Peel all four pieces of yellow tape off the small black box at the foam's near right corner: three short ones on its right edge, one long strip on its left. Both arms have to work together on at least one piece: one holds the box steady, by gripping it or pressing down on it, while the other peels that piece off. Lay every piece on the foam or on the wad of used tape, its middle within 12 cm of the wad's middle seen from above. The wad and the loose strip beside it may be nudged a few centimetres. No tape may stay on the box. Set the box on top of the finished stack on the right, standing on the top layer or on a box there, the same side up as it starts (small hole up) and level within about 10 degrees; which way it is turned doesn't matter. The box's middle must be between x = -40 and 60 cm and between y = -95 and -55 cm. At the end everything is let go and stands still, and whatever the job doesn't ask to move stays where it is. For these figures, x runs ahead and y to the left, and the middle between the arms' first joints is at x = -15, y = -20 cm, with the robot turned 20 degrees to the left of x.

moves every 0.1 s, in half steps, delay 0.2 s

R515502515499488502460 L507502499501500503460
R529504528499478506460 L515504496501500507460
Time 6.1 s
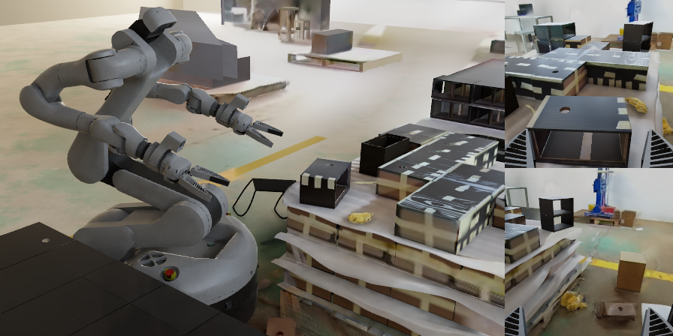C520 R477659648586536464464495407119e334609722 L525660773588537471468502405119e371608828

R543502541499468506460 L523504493503502508460
R552500546498464506460 L527502492504502511460
R554500547498462506468 L531502489503502512460
R554500547498462506492 L533500484504502511484
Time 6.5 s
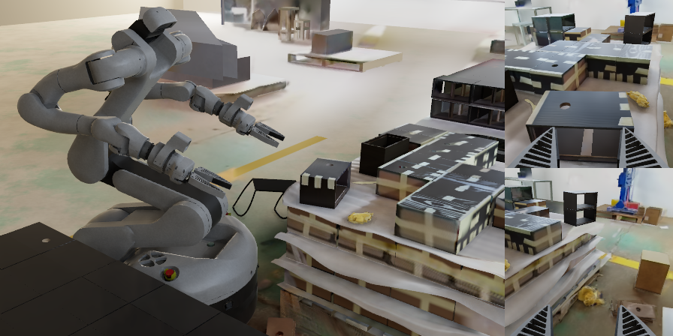C520 R483661656590541482483493402042e335618711 L528663772585544472467503405043e376616828

R554500547497462507500 L535500485504502511500
R554502547497462507500 L538500488504502511500
R554500545497462507500 L539498486502502510500
R554502541497462507500 L538496484502502510500
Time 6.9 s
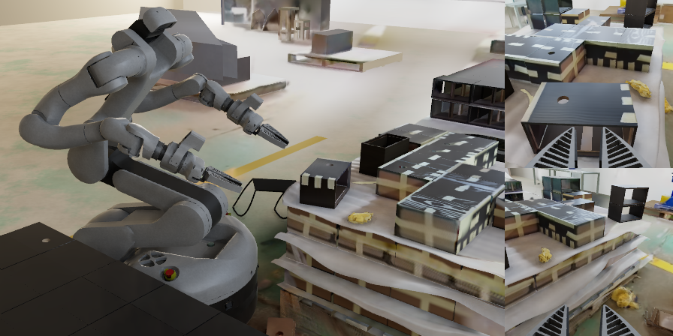C520 R493663666589546506511493401033e343633691 L534665771580553473466503406026e391633827

R553500538495464507500e580538371 L537498485504502511500
R551500538495464507500e585524375 L538498488502504505500
R532500522497478503500 L523498497504502511500e601476598
R533498519497478503500 L522502499507500514500e639466613
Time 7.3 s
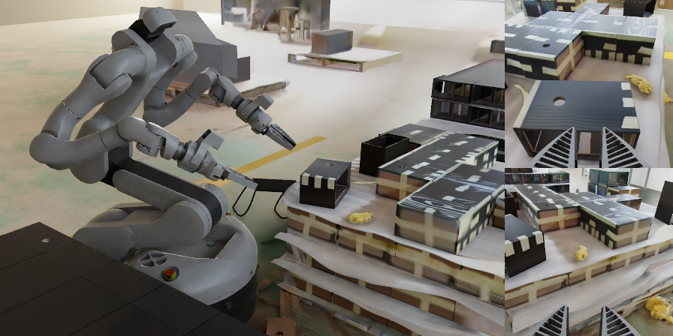C520 R502664676581551529537493407033e357642669 L540666768577558472464502407026e409644827

R538504538499468506500 L527504503509500519500e668454615
R548502536495464507500 L535504509512500523500e692424631
R549500532495464507500 L546500515514500523500e713342671
R549496528495464507500 L551502522515498526500e726274677
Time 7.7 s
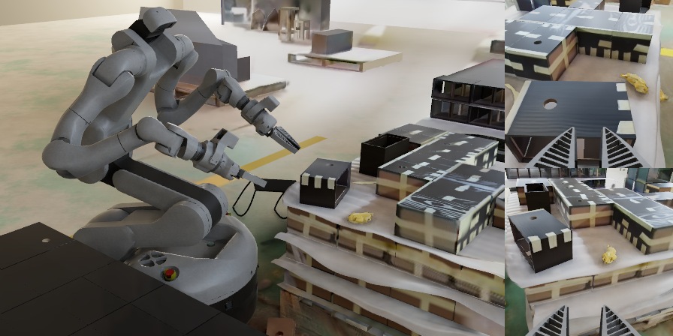C520 R508666684571554544556495417033e372642652 L543668763573561470462500407026e424639838

R552492525496464505500 L556512533518494530500e720252646
R554490526495466502500 L557520540520492530500e699266593
R557488525495470502500 L557520535520492528500e667298542
R564488528494480499500 L557510529518494519500e628342507
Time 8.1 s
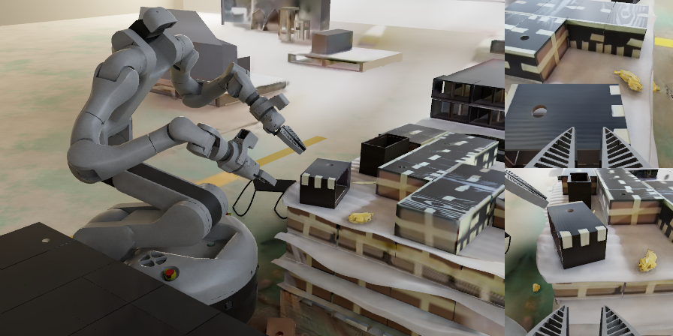C520 R515668693553559561576499435033e393639639 L548669761564570470459498409026e448618855

R570486530493490497500 L557492518512498507500
R553488529494494498500 L532494501505500504500
R551492533496492498500 L532492496505500504500
R553502543496492500500 L527498492503502508500e548444479
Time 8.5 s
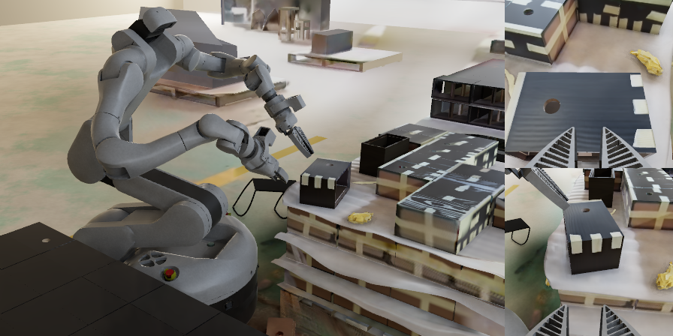C520 R525669700545562564583497444033e411637637 L556672764557579477462501408026e469593857

R548496534496494500500 L538484499503500503500
R548494536496492500500 L534486497503500503500
R551502544495490502500 L535486494502500505500e538510482
R545496537496492500500 L537478494501500503500e531520485
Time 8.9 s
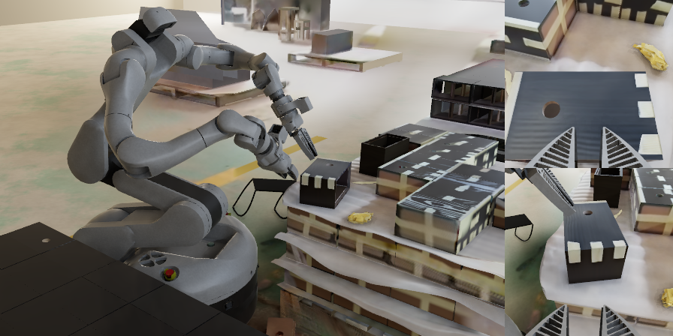C520 R533671709540565565586497449033e424637640 L558676763549584479461500408026e477587854

R549494539496492500500 L533482488499500502500
R549504548495490502500 L526496491500500504500
R545498541496492500500 L521494492
R545496541496494498500 L523496493
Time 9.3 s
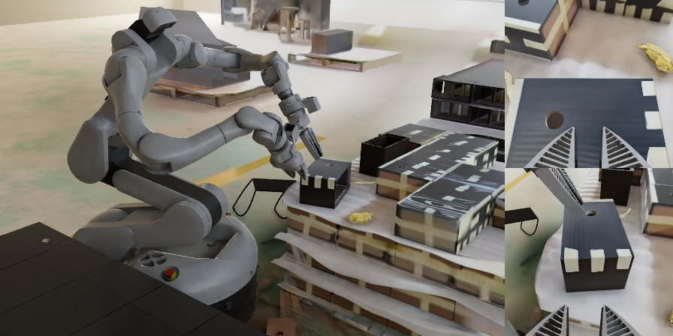C520 R541674717534568565589498455033e436634645 L563675763546587481461500408026e482589851

R542504544496494500500e553476523 L519508495e517496490
R538504543497492501500e550476522 L519508497e517492490
R531492520 L522492501
R522498520 L517498501
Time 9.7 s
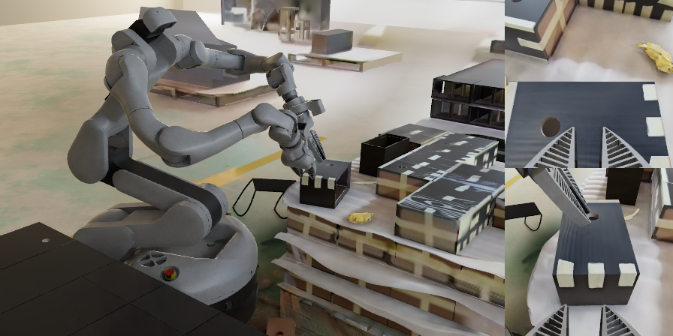C520 R548676726530570564591498459033e446631650 L566676762545587480460500408026e485591849

R516508522 L513504499
R516508522 L509506500
R514504517 L507504499e509490495
R513502515 L504506500e509488495
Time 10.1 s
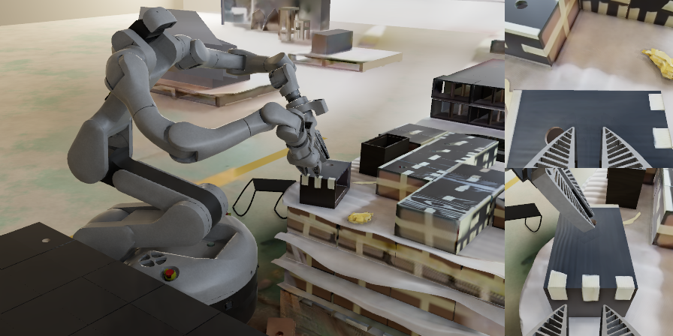C520 R552677730530570565592498460033e450630653 L569676762546586480461500408026e486590849

R510502511 L514494502
R509502508 L509498500
R509504508 L506500501
R509504508 L506502501
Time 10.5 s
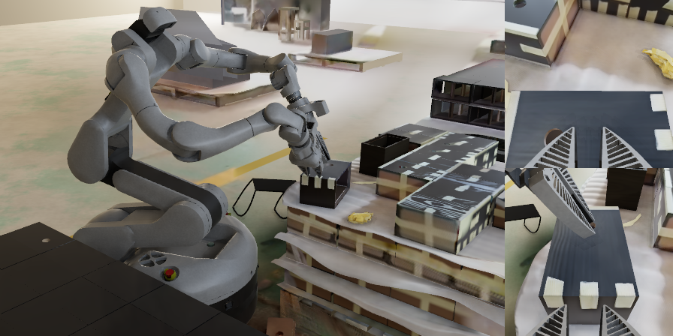C520 R553678732530570565592498460033e452630656 L569677762546586480461500408026e487589848

R509502508 L504502500
R508500506
R506500502
Le506492496
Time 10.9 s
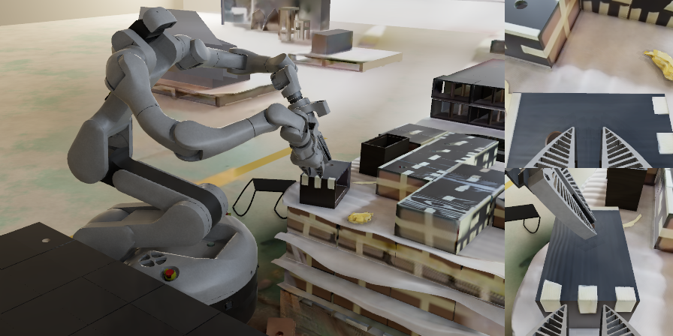C520 R554678734530570565592498460033e452630657 L570678762546586480461500408026e487589848

Le506492496
L508494501
hold
hold
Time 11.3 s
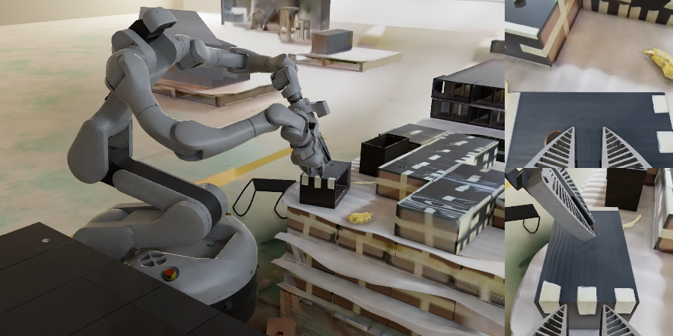C520 R555678734530570565592498460033e453630657 L570678762546586480461500408026e487589848

hold
hold
hold
hold
R505506509 L502510501
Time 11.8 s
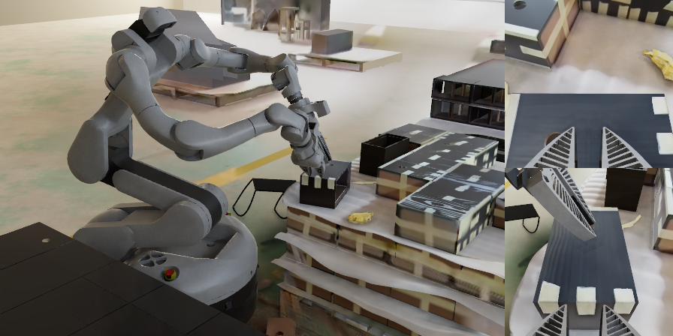C520 R555678734530570565592498460033e453630658 L570678762546586480461500408026e487589848

R506514516 L503518499
R505514518 L501522498
R504512515 L497518497
R503510512 L496512498
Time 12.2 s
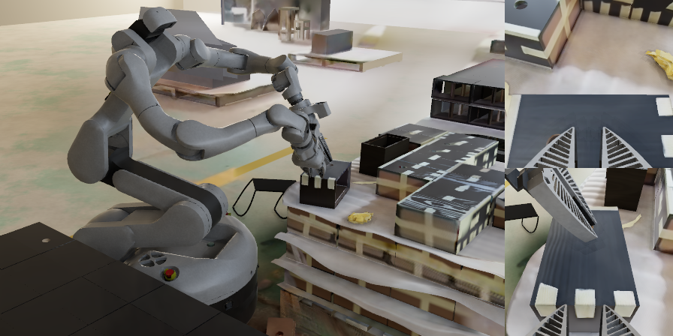C520 R556680736530570564592497460033e453630659 L571680762547586480461500408026e488590848

R502508510 L496510498
R501506507 L496508498
R500506504 L494508498
R500506504 L494508498
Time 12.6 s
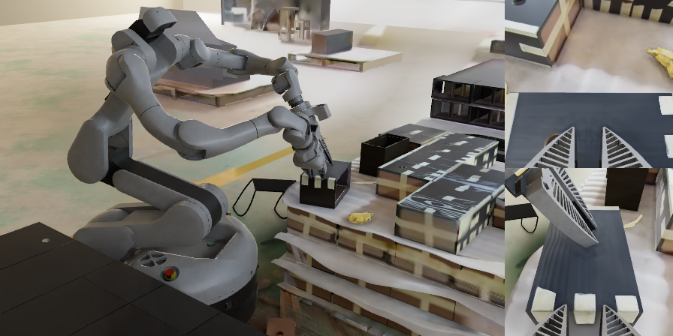C520 R557682737530570564592497460033e454630661 L571681762547586480461500408026e488590848

R500506504 L494510498
R500506504 L494510498
R500506504 L493508497
R500506504 L492508499
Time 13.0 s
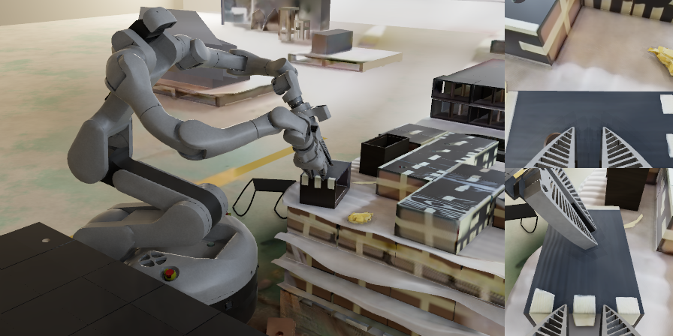C520 R557682738530570564592497460033e454630662 L571682762547586480461500408026e487591848

R498504504 L494506499
R497504501 L497504501
R497504501 L496504500
R497504501 L496504498
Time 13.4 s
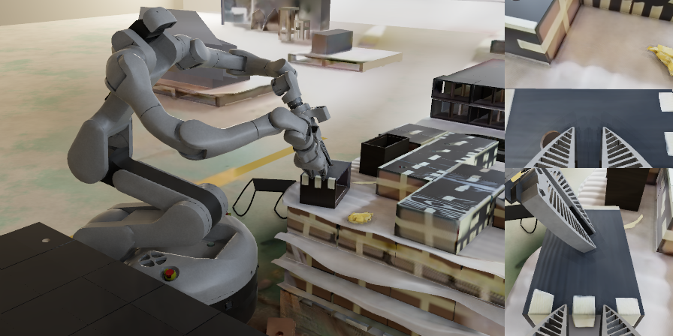C520 R557683739530570565592497460033e454630662 L571683762547586480461500408026e487591848

R497504501 L496504500
R497504501 L496504500
R497504501 L496504500
R497504501 L496504500
R497504503500500500476 L496504500
R494504504500500500476 L496504500
R494504504500500500488 L496504500
R494504504502500501488 L496504498
R493494497501500503488 L496504498
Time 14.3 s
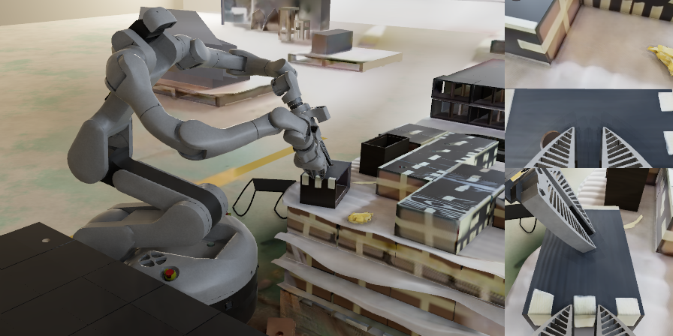C520 R558683739531570564592496460021e454630662 L571683762547586480461500408026e487591848

R491484490 L496504498
R486470477 L496504498
R485460469 L496504500
R495464467500506500490 L496504500
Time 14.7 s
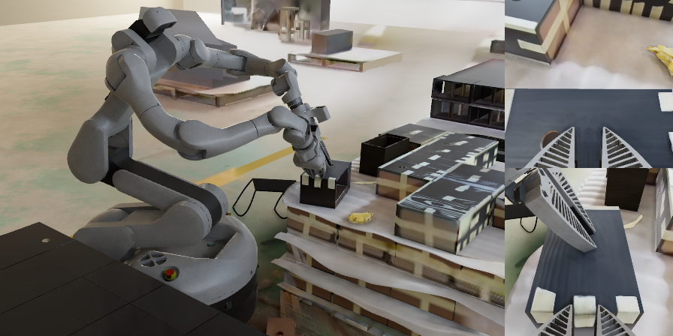C520 R556680737530570564592497460021e454630660 L571683762547586480461500408026e487591848

R505472469500512500490 L496504498
R515484476501524503490 L496504498
R518498484500534504490 L496504500
R518506493500536504490 L496504500
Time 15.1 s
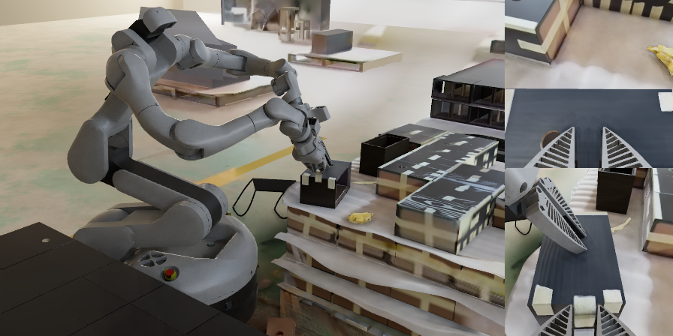C520 R559674730537571561587496452021e453630658 L571683762547586480461500408026e487591848

R519508495500536504490 L496504498
R522510494500536504490 L496504498
R521510496503536503490 L496504500
R521510496503536503490 L496504500
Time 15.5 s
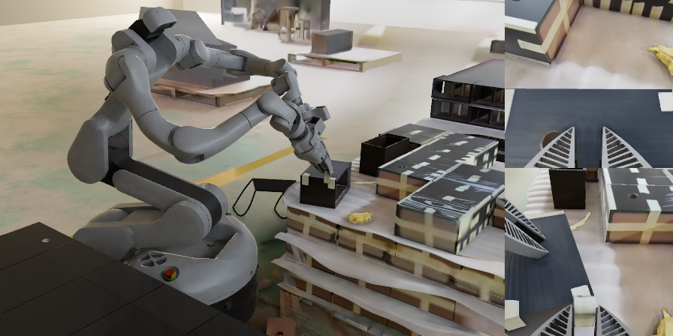C520 R566674726551572547571496430021e452634666 L571683762547586480461500408026e487591848

R520510498502536505490 L496504498
R521510502502536505490 L496504498
R523512493500538504490 L496504500
R533510475497542503490e516488533 L496504500
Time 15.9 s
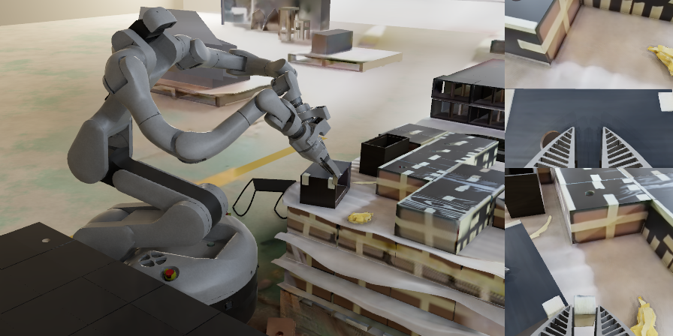C520 R571675726560572536552498415021e452637676 L571683762547586480461500408026e487591848

R534508478498546504490e513494565 L496504498
R531510485498544504490e506494586 L496504500
R521516502502538505490 L496504500
R521524511505522504490 L496504498
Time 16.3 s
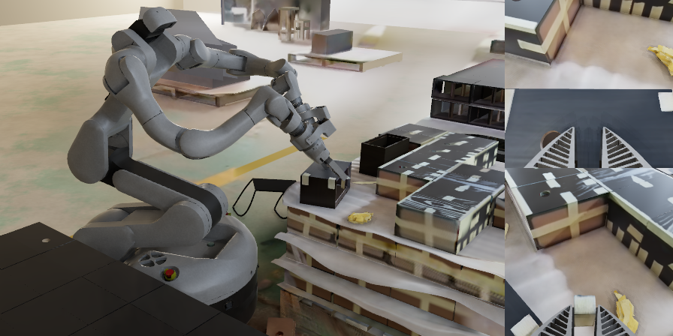C520 R579676719567573513525495403021e454635684 L571683762547586480461500408026e487591848

R527528507504510502490 L496504500
R534534493e516486472 L496504500
R537534490e520484463 L496504498
R541538472 L496504500
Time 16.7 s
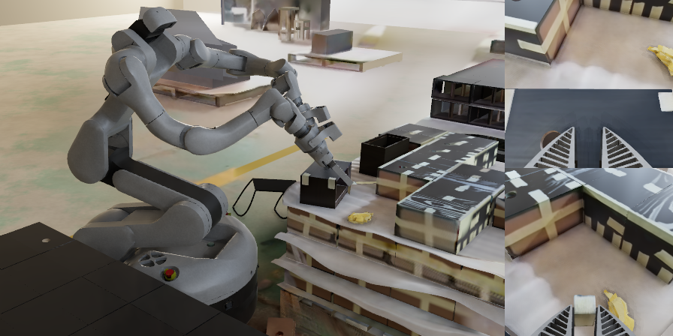C520 R584682722567574509515498401021e456633691 L571683762547586480461500408026e487591848

R536540483 L496504500
R520524489 L496504498
R517520492 L496504500
R518526495 L496504500
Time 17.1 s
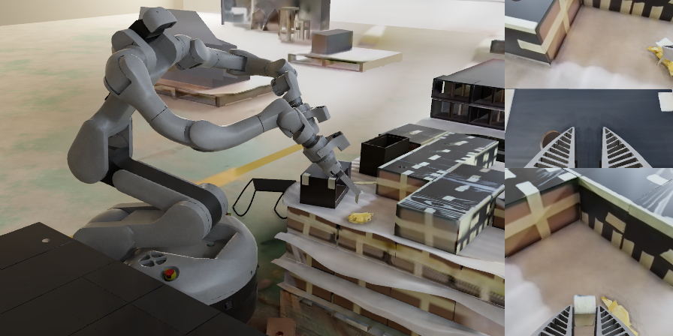C520 R590689718567574507514497401021e459631688 L571683762547586480461500408026e487591848

R516528494 L496504498
R510514498 L496504500
R504512500 L496504500
R502516501 L496504498
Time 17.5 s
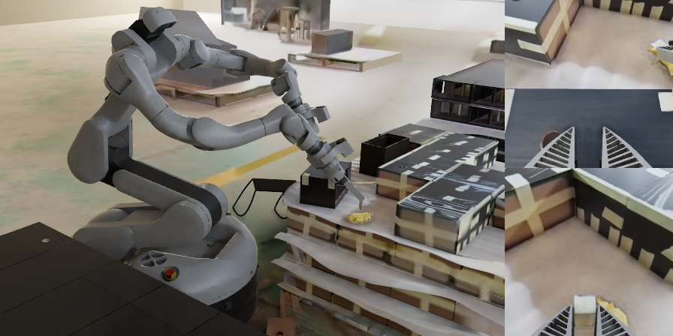C520 R593694717567574507514497401021e460629688 L571683762547586480461500408026e487591848

R502518501 L496504500
R499514502 L496504500
R501512503 L496504498
R501512503 L496504500
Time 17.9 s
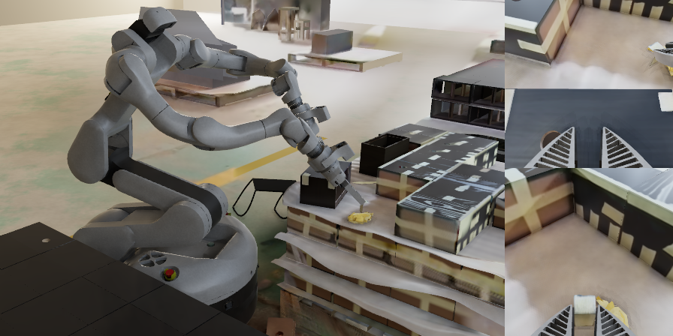C520 R594697717567574507514497401021e460629688 L571683762547586480461500408026e487591848

R499512502 L496504500
R499510502 L496504500
R499508502 L496504500
R499506502 L496504500
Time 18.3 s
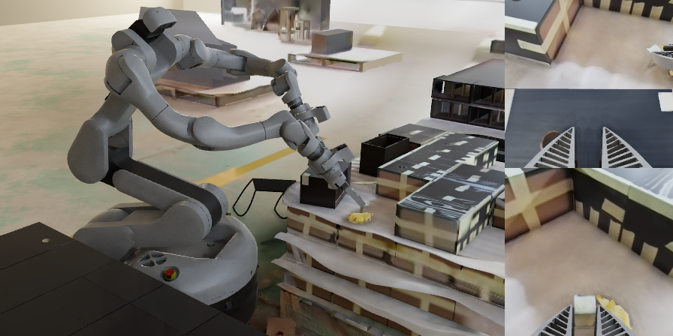C520 R594699717567573507514497401021e460629688 L571683762547586480461500408026e487591848

R498504504 L496504500
L496504500
L496504500
L496504500
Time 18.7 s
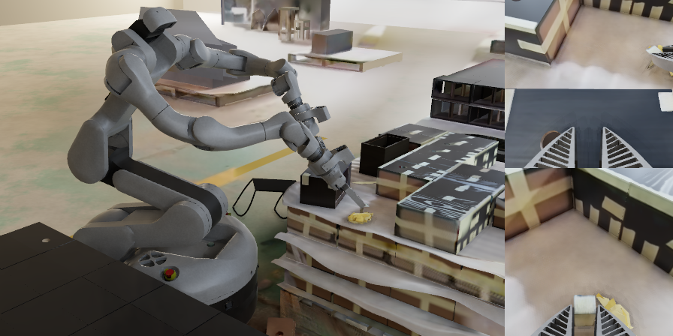C520 R594699717567574507514497401021e460629688 L571683762547586480461500408026e487591848

L496504500
L496504500
L496504498
R500500500500500500514 L496504500
R500500500500500500513 L496504500
R500496500500500500511 L496504498
R500492500 L496504500
R487464501 L496504500
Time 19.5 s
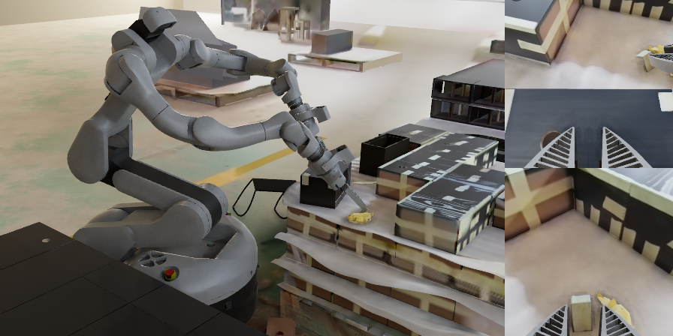C520 R594699717567574507514497401033e459630688 L571683762547586480461500408026e487591848

R474440500500498500500 L496504498
R472456503502480501500 L496504500
R474480504502466501500 L496504500
R480484491498464499500 L496504498
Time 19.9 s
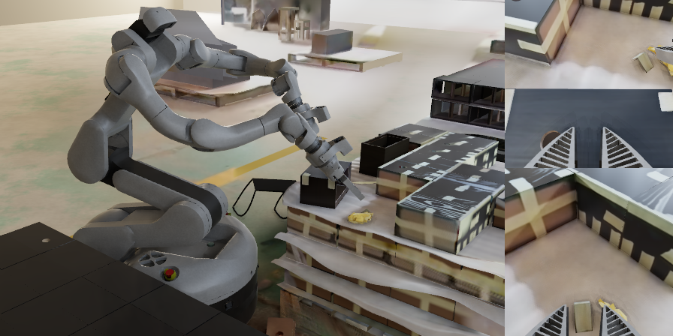C520 R590691720567573512520498402033e459630683 L571683762547586480461500408026e487591848

R482478490499464497500 L496504500
R485476489499464497500 L496504500
R488472488500464496500 L496504498
R487470490500464496500 L496504500
